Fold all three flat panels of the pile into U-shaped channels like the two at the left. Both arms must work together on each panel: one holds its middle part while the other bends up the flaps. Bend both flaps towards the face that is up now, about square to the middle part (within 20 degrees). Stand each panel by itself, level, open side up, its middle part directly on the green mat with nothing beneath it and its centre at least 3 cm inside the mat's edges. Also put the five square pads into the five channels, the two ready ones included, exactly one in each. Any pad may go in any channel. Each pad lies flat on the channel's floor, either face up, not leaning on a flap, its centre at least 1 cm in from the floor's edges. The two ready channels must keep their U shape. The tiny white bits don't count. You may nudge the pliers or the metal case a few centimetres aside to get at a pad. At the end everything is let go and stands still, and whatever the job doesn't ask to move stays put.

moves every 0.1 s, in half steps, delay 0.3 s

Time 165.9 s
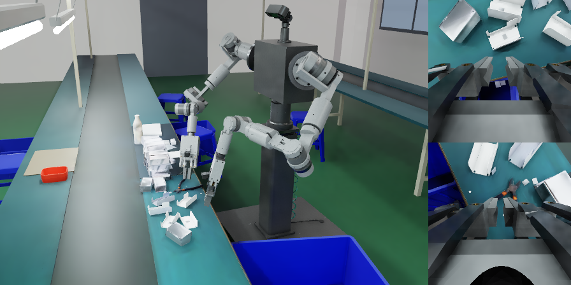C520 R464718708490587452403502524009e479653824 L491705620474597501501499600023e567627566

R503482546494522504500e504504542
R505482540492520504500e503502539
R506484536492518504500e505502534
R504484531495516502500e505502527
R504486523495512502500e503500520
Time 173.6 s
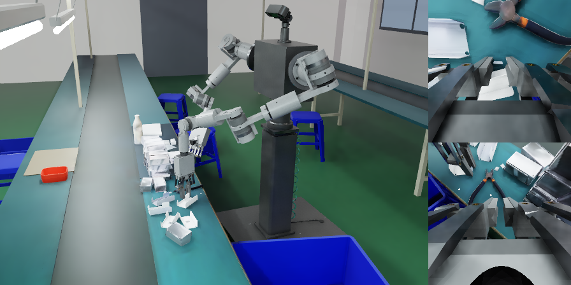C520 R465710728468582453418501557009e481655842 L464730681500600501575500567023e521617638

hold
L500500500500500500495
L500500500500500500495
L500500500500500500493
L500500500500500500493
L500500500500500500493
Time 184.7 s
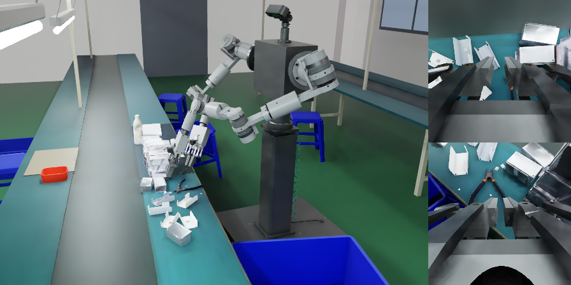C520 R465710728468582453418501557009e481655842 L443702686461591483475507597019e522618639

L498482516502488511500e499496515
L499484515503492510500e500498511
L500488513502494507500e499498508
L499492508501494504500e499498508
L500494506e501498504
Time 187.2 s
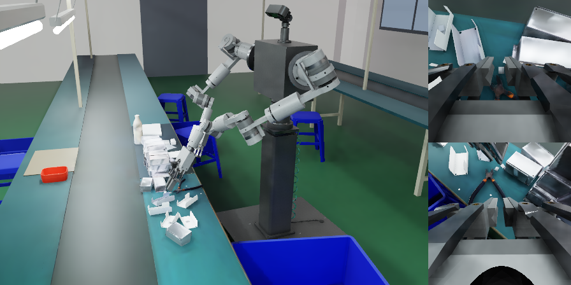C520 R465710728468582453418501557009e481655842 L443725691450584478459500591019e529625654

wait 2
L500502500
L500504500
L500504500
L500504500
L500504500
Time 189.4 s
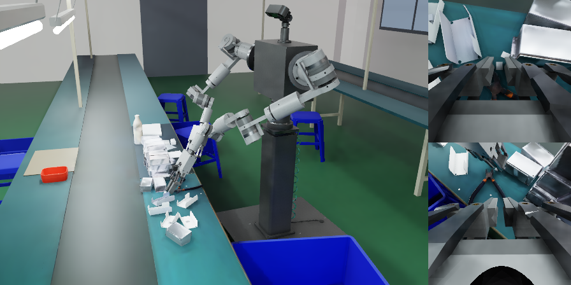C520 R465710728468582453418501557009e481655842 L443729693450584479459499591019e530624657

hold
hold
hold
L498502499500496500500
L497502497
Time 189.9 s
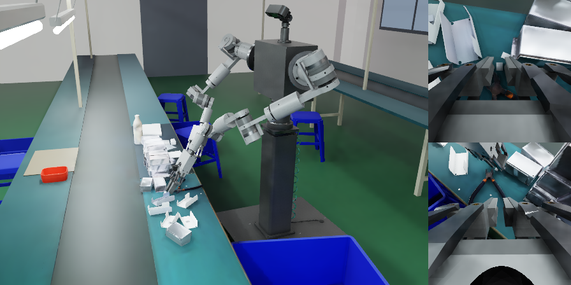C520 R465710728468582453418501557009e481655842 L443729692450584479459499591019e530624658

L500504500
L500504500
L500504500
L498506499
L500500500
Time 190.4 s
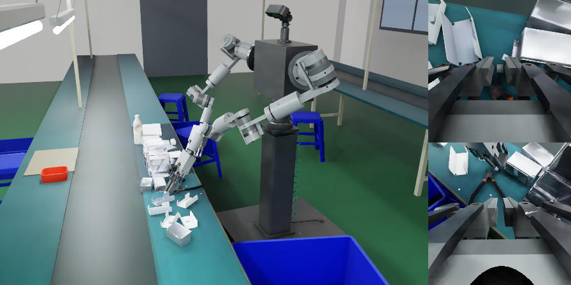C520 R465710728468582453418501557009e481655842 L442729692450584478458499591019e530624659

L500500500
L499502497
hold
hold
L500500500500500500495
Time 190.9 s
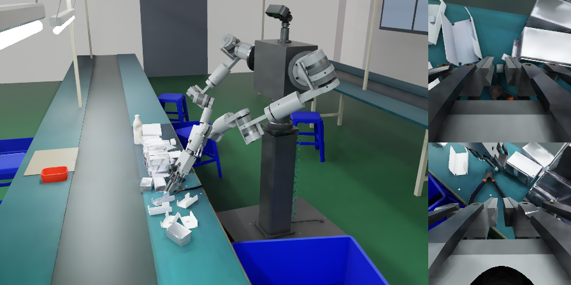C520 R465710728468582453418501557009e481655842 L442729692450584477458500591019e530624659

L500500500500500500495
L501502498500500500493
L501500498500500500495
hold
hold
hold
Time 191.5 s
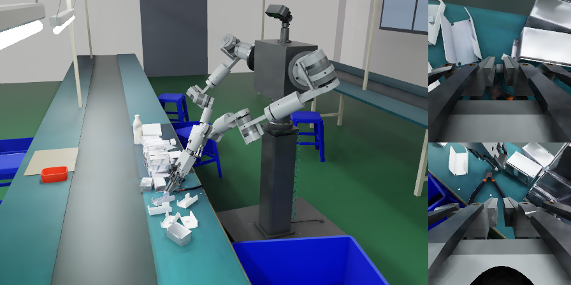C520 R465710728468582453418501557009e481655842 L442729692450584478459499591014e530624659

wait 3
L504488501498498499500
L508474503
L517456511
L527442514
L513464505
L501492498
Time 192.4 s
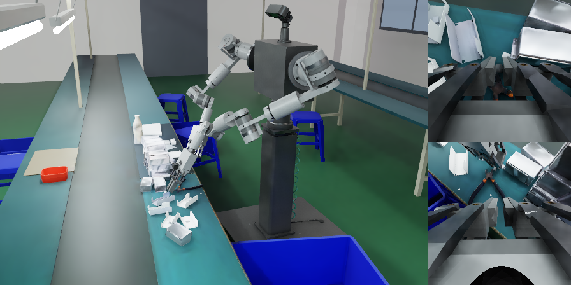C520 R465710728468582453418501557009e481655842 L445726693451584477458500591011e528623657

hold
hold
hold
L500500500500498500512
L500500500500500500512
L499500497500500500509
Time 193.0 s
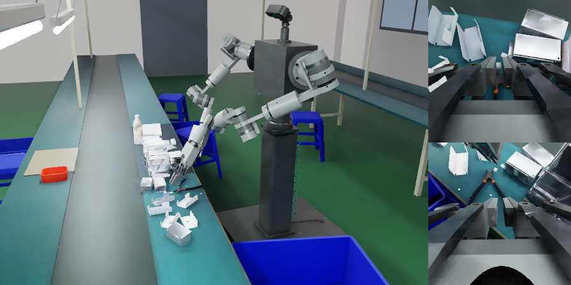C520 R465710728468582453418501557009e481655842 L447719694450584477458500591011e525620653

hold
hold
hold
hold
hold
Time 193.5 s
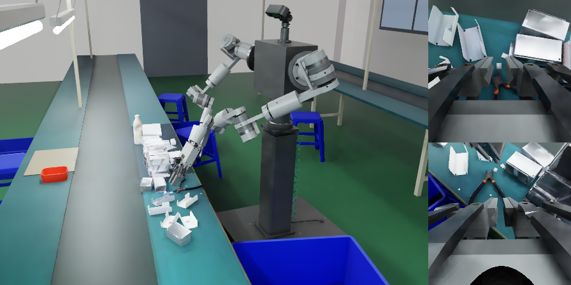C520 R465710728468582453418501557009e481655842 L447719694451584477458500591022e526620653

hold
hold
hold
L494500500501500496500e502502501
L485500495506500489500e502504501
L483502489509498486500e503504499
L489504490509498488500e503504503
L497504497504498495500e503502503
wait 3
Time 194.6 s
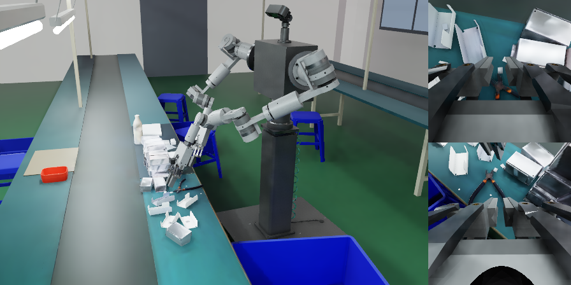C520 R465710728468582453418501557009e481655842 L444719691458589481457499590022e526621652

hold
L500502500500500500496
L501504503
L502504501
L500504500
L500506500
L500506500e493488502
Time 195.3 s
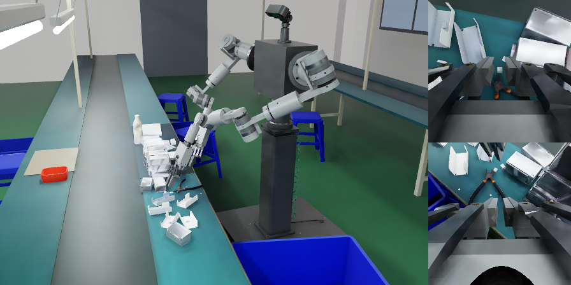C520 R465710728468582453418501557009e481655842 L444720692458589481457499590019e526621653

L500504500e491486501
L498502499
L500504500
L502506501
L500506500
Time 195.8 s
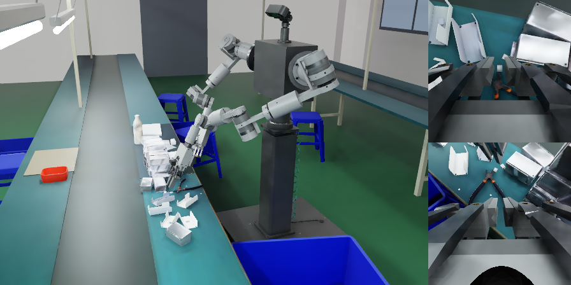C520 R465710728468582453418501557009e481655842 L444722692459589481457499590018e526620653

L500506500
L501504503
L500504500e494488500
L500504500e492488499
L498502499
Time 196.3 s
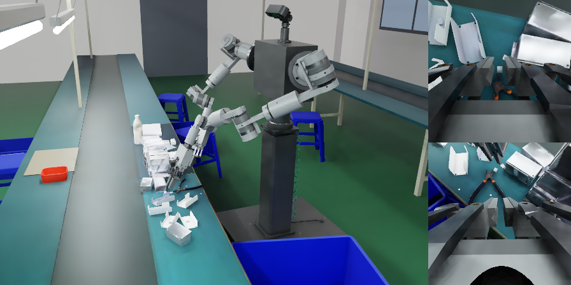C520 R465710728468582453418501557009e481655842 L444723692458589481456499590018e526620654

L499504502
L499506502
L500506500
L500504500
L500504500e494492498
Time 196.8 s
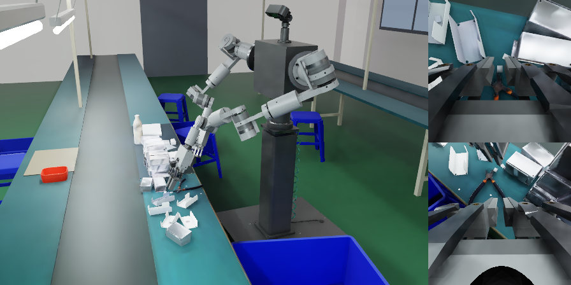C520 R465710728468582453418501557009e481655842 L444724692458589481456499590018e525619655

L502504501e492492497
L500504500
L498504499
L500504500
L500506500
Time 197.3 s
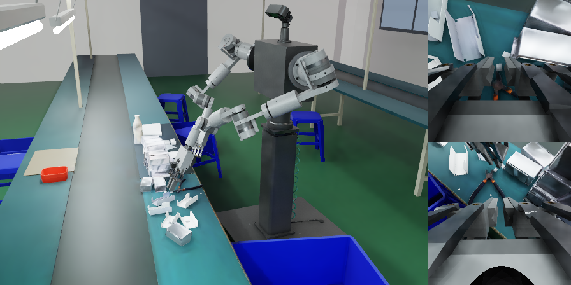C520 R465710728468582453418501557009e481655842 L444725693459589481457499590018e525618656

L500506500
L500504500e495494496
L500504500e493492495
L498504499
L500504500
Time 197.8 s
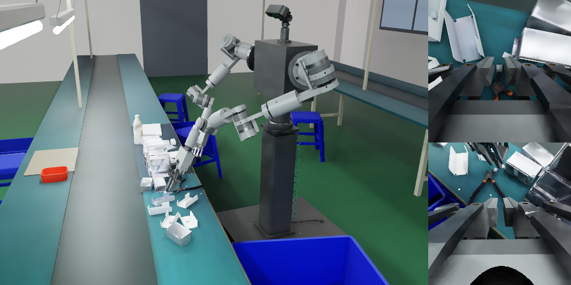C520 R465710728468582453418501557009e481655842 L444726692459589481456499590018e526619656

L502504501e498500495
L500504500
L499504502502500501500
L500504500
L500504500
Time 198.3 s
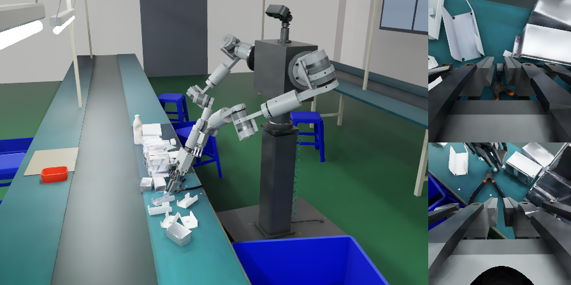C520 R465710728468582453418501557009e481655842 L444728692459589481457499590018e525618657

L500504500
L500506500
L500506500
L500504500
L500504500
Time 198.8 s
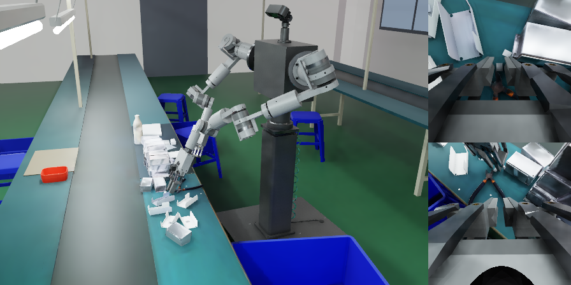C520 R465710728468582453418501557009e481655842 L444728692458589482456498590018e526618657

hold
hold
L500500500
L500498500
hold
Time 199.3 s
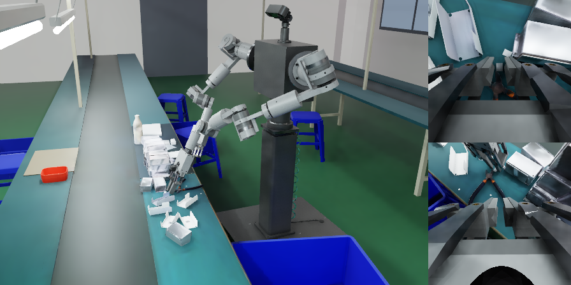C520 R465710728468582453418501557009e481655842 L444729692458589481457499590018e526619658

hold
L500500500
L499502502
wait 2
L500500500
hold
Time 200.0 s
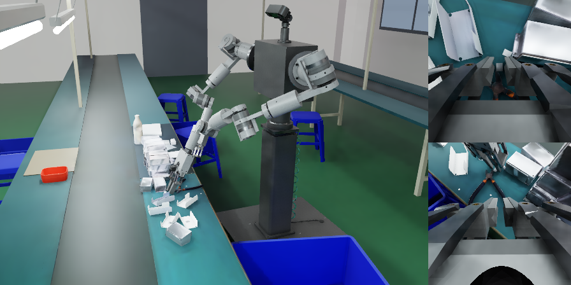C520 R465710728468582453418501557009e481655842 L444729692458589481457499590019e526619658

L502498501
hold
hold
hold
hold
L499502502
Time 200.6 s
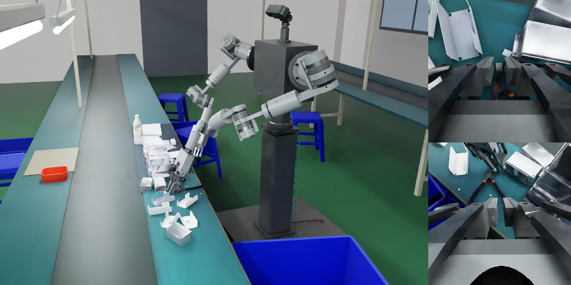C520 R465710728468582453418501557009e481655842 L444729692458589482457498590019e526619657

hold
hold
L500500500
L500498500
hold
L502502501
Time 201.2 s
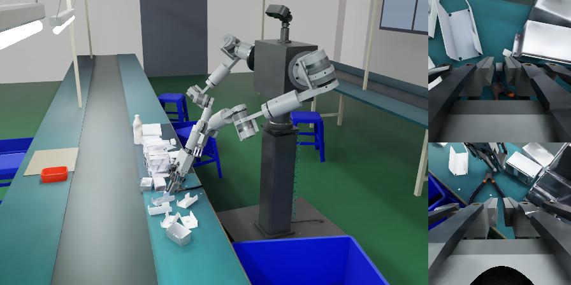C520 R465710728468582453418501557009e481655842 L444729692458589481457499590019e526619658

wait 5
L500500500500500500495
L500500500500500500495
L500500500500500500495
L501500503500500500494
L501500503500500500495
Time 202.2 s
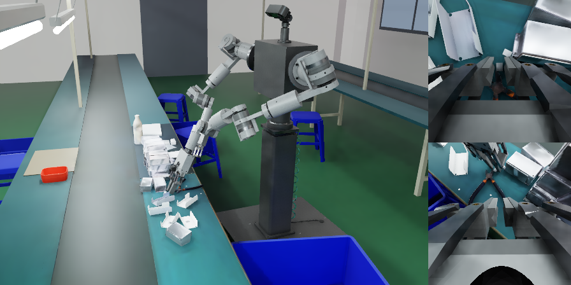C520 R465710728468582453418501557009e481655842 L444729692458589481457499590017e526619658

hold
L500498500
hold
hold
hold
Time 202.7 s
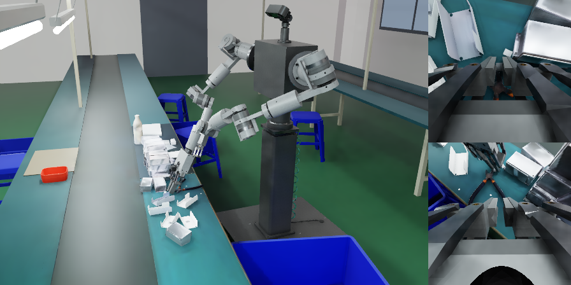C520 R465710728468582453418501557009e481655842 L444729692458589481457499590011e526619658

hold
L496492499
L492484497498500499500
L493456495
L496434499
L494458498
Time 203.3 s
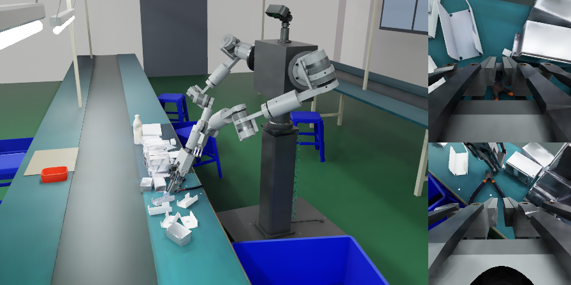C520 R465710728468582453418501557009e481655842 L444728692458589481457499590011e525618657

L494488498
hold
hold
hold
hold
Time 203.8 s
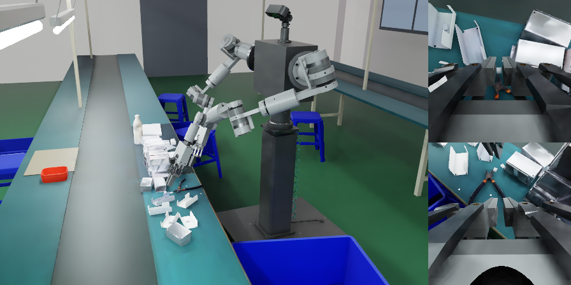C520 R465710728468582453418501557009e481655842 L443719692458589480457499590011e521613653

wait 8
L501500498500500500513
L501500498500500500513
L500500500500500500509
hold
hold
hold
hold
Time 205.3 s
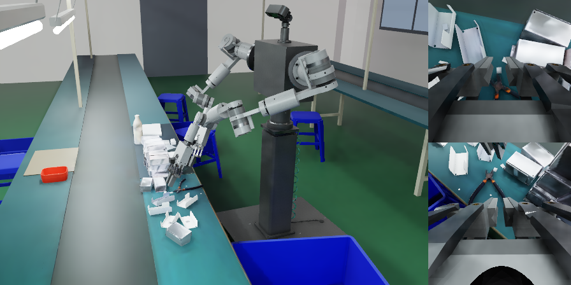C520 R465710728468582453418501557009e481655842 L443719692459589481457499590022e522613653

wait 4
L498498506501500498500e504506501
L497496509505500493500e514524503
L502504501506500489500e521536501
L510514489504498489500e518532498
L509510493502498494500e509516499
L503502499
hold
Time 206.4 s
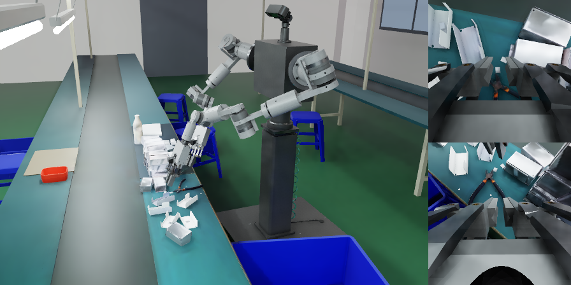C520 R465710728468582453418501557009e481655842 L443719692463591483457499590022e524617654

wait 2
L500502500500500500496
L500504500
L500506500500498500500
L499506502
L501506503e494492498
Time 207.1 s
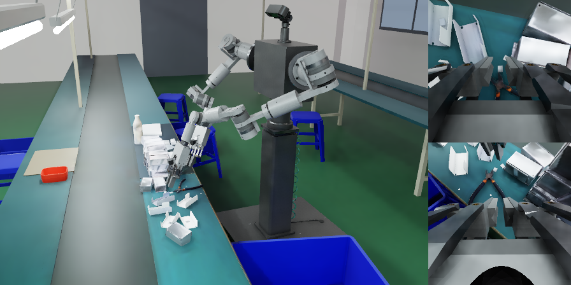C520 R465710728468582453418501557009e481655842 L444720691465592483457500590021e525619654

L502504501e493490495
L498502499
L498504499502498501500
L500504500
L500506500
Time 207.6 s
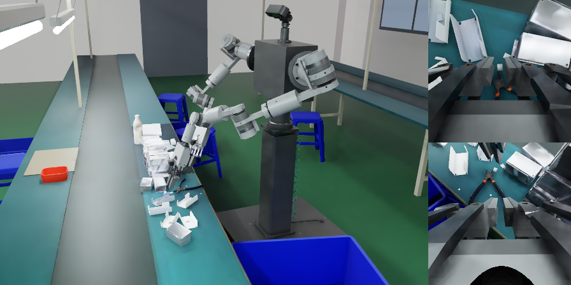C520 R465710728468582453418501557009e481655842 L444722692465592483456500590019e525618655

L502506501
L500504500
L500504500e497488509
L500504500500498500500e495488509
L500504500
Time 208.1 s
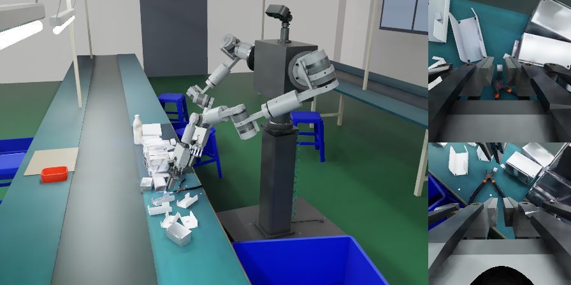C520 R465710728468582453418501557009e481655842 L444722691465592484455499589019e525618655

L499504502
L499506502
L501506503
L500504500500498500500
L500504500
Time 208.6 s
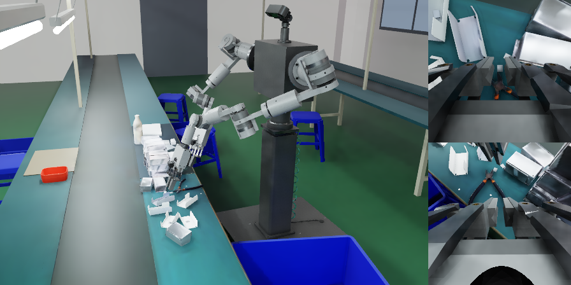C520 R465710728468582453418501557009e481655842 L444724691465592483454499589019e525617656

L499504502e496490505
L499504502e494488504
L498502499
L500504500499498502500
L500506500
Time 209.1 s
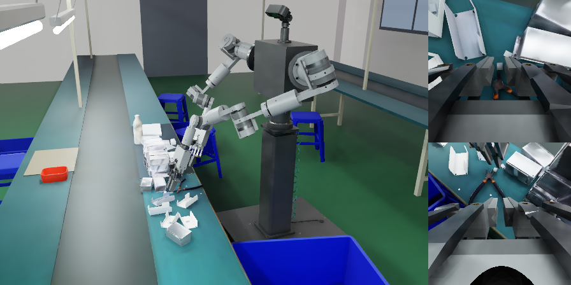C520 R465710728468582453418501557009e481655842 L444725692466592483453499589019e525617658

L500506500
L502506501
L500504500
L500504500500498500500
L499504502e498492510
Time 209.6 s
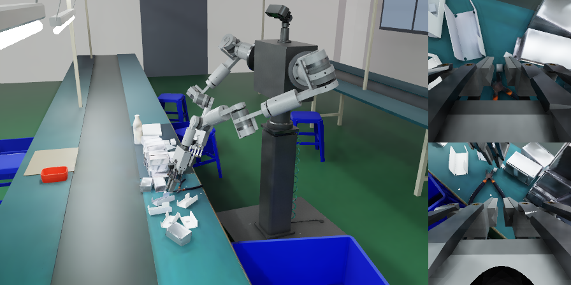C520 R465710728468582453418501557009e481655842 L444726692465592482452499588019e526617659

L501504503e497490508
L500504500
L498504499
L499504502
L499504502500498500500
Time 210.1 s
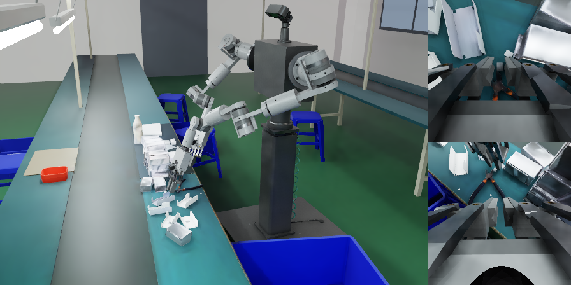C520 R465710728468582453418501557009e481655842 L444727692465592482452499588019e526616661

L500504500
L501506503e497496501
L500506500
hold
L499502502
